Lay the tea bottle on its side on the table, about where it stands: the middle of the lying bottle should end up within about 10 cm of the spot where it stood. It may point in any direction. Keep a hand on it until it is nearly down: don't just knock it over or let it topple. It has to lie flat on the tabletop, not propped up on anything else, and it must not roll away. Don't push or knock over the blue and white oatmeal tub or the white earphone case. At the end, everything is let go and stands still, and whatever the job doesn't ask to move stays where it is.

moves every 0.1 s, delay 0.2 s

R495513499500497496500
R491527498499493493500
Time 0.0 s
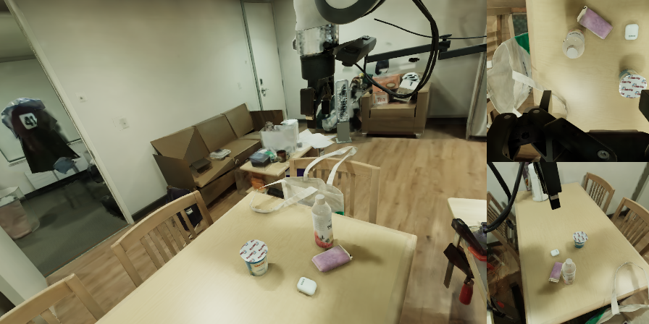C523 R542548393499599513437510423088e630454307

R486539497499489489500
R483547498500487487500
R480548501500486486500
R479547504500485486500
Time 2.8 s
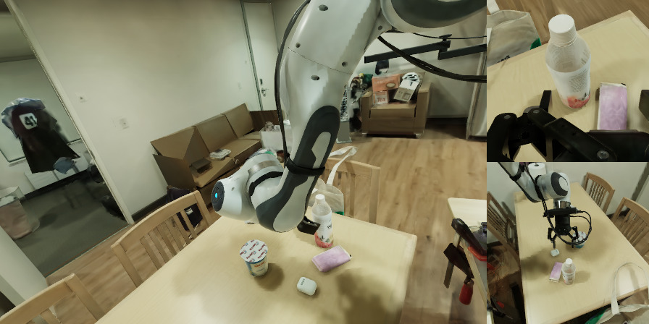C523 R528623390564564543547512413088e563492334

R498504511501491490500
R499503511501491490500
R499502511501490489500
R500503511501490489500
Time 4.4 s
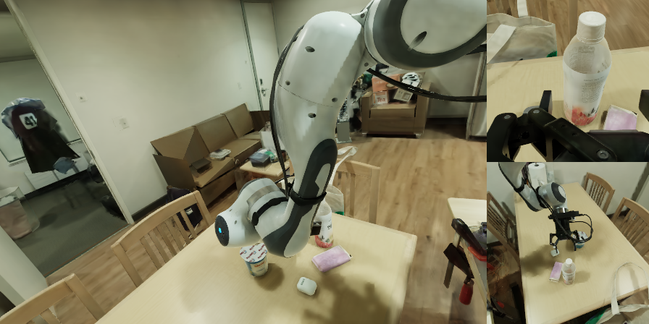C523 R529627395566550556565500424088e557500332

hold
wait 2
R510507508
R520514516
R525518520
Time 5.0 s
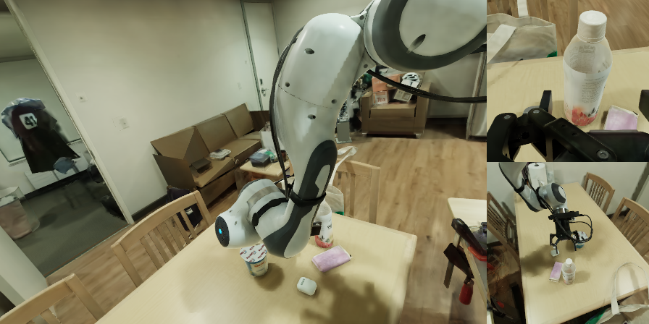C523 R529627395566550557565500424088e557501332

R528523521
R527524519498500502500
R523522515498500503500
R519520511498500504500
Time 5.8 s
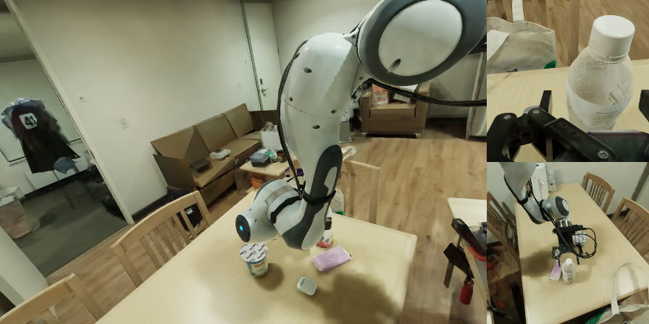C523 R540634406568547557565498424088e557504337

R508511503499500505500
R509512503499500505500
R510512503499500504500
R510512502499501504500
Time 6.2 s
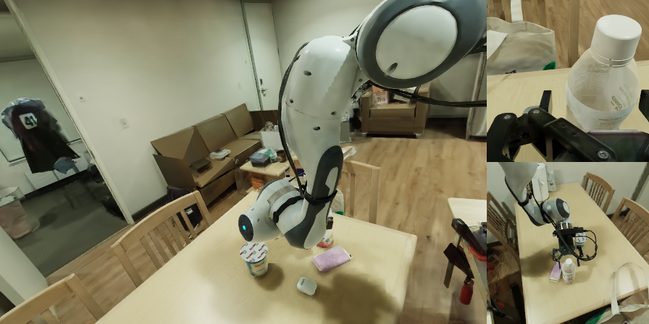C523 R542635408568547557565498424088e557505338

R507511500500501504500
R505509499500501505500
R503508498500501505500
R502507498499501505500
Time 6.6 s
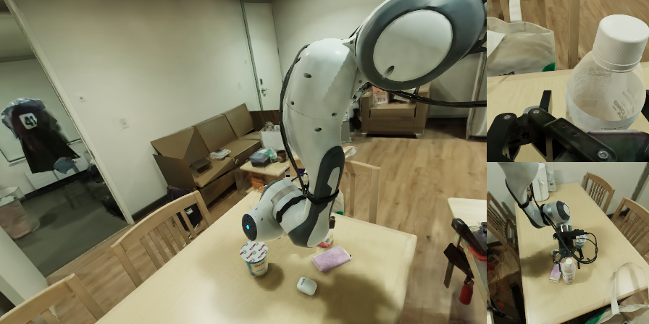C523 R544636409568547557565497424088e557505339

R502507498499500504500
R502507498499500504500
R503505498499501504500
R503503498
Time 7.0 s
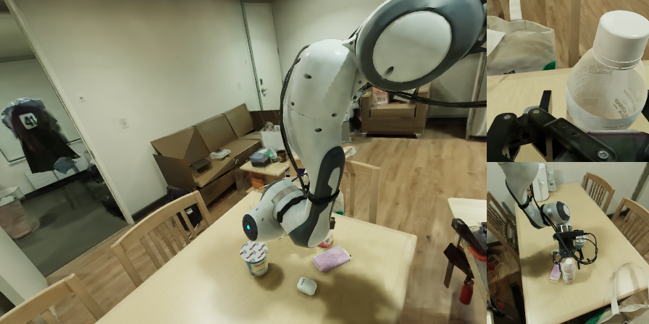C523 R544637409567548557565498424088e557506339

R502500498
R500497498
R499496497
R499496497
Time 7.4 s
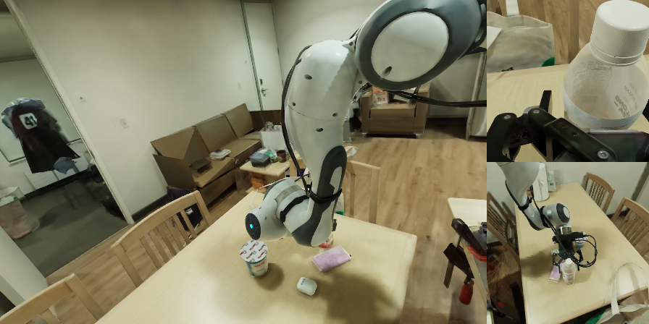C523 R545639409566550556565500424088e558505340

R499497498
R500499498
hold
hold
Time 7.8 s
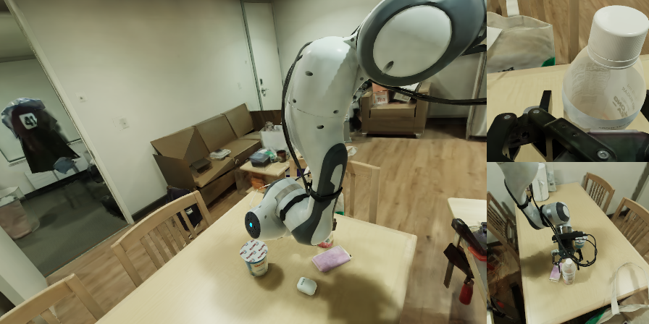C523 R544638409566550556565500424088e558504339

hold
hold
hold
R500500501500500499460
R500500501500500499460
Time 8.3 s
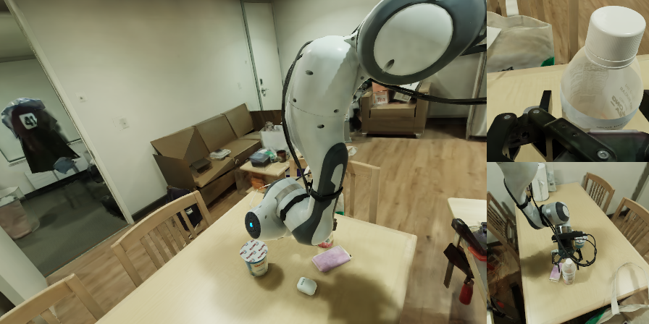C523 R544638408566551556565500424088e558504339

R500500501500500499460
R499500501500500499460
R499500501500500499460
R500501501500500499460
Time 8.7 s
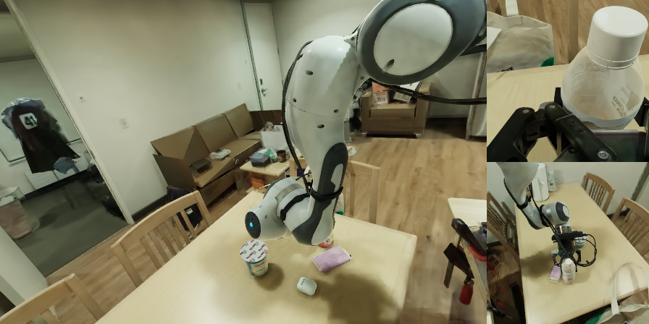C523 R544638408566551556565500424065e558504339

R500501501500500499460
R500501501500500499460
hold
hold
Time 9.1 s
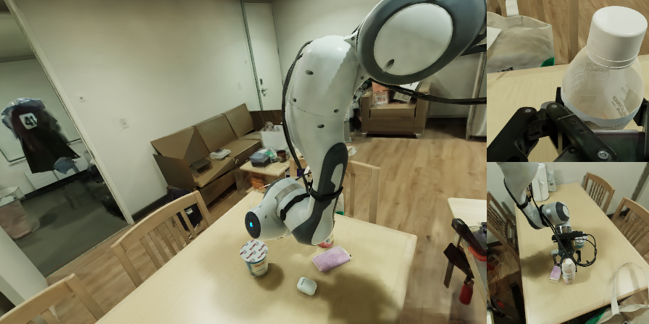C523 R544638408566550556565500424064e558504340

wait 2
R498494505498502503490
R497487509495503507490
R496483515491506512490
R496480519487509517490
R496482518484511521490
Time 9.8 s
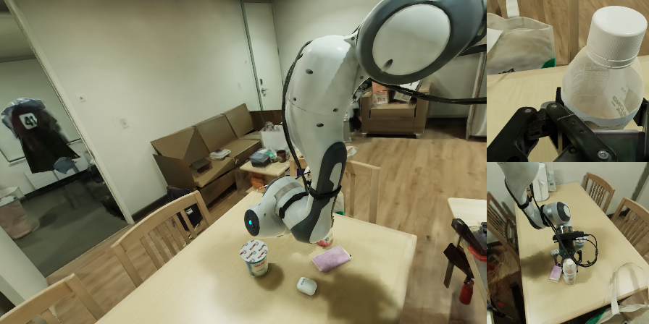C523 R544638409566551555564500423064e559504340

R496485517484512523490
R496491513484512524490
R496496508485511524490
R496501504486511525490
